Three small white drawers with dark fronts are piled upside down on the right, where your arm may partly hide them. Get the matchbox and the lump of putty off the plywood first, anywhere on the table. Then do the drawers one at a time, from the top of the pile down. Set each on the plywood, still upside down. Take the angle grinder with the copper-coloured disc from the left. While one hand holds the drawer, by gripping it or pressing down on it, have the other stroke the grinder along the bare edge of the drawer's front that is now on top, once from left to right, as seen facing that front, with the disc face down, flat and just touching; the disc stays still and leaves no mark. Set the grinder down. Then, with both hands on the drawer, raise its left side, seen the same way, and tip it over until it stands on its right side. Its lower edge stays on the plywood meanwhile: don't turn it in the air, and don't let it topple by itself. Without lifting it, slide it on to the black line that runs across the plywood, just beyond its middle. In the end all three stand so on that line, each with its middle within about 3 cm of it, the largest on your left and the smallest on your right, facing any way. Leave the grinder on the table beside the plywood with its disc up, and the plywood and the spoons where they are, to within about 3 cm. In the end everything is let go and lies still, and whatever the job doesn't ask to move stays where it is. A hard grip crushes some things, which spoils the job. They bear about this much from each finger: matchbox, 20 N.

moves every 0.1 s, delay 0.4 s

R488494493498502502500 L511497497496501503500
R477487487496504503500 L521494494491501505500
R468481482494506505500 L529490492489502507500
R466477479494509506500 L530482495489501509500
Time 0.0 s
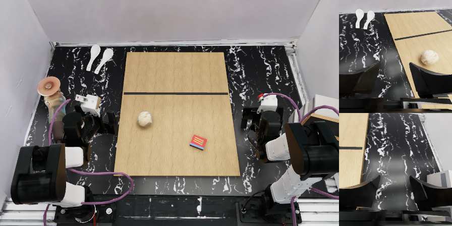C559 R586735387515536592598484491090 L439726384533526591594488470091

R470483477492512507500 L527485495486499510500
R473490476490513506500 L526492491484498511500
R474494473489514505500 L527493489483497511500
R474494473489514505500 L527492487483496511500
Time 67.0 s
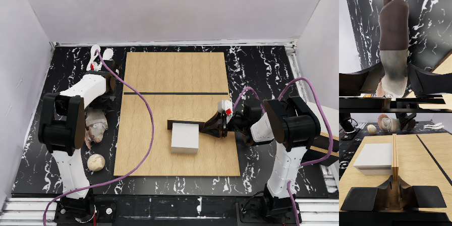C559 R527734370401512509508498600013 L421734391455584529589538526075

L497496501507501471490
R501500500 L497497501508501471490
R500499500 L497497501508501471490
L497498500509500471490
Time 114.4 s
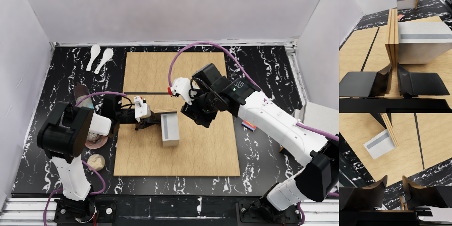C559 R522698363461586533539482590045 L491728377597519511508519402013

R494495501502499505500 L495500493
R493494502502499506500 L495500493
R492494502503499506500 L495500493
R499489503505506510500 L498500496
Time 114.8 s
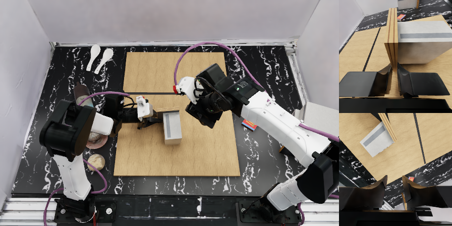C559 R525699363466588534543483589045 L493728379597519512508521403013

R506485505507513513500 L501500499
R513480507508520517500 L505500504
R516476511509524519500 L507500506499500499500
R524480511507527516500 L516499515
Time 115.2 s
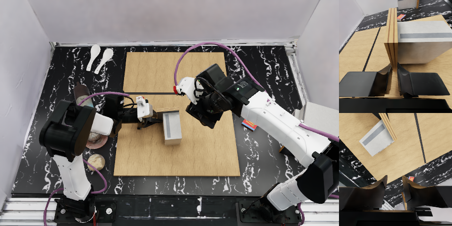C559 R526699362466588534543483589045 L493728378597519512508521403013

R530486509505529513500 L523499524498498499500
R536491507503530510500 L530498532
R539493505503531508500 L534498535499496500500
R500500500500500500500 L500500500500500500500
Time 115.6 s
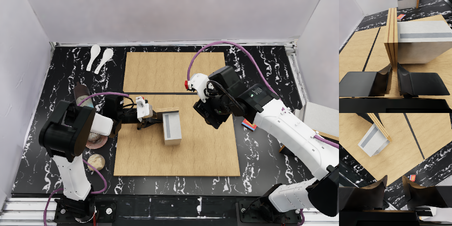C559 R531695362463582544558483580045 L493728378597519512508521403013

R500500500500500500500 L500500500
R494502501499497500500 L489500488
R498498502 L492498490
R497497502 L496499495
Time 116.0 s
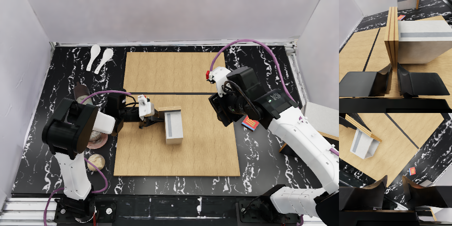C559 R541692364471578555577486562045 L496729381598519511507521402013

R496496502 L496499495
R496496503 L497499496
R496496503 L498499497
R497496503 L498499497
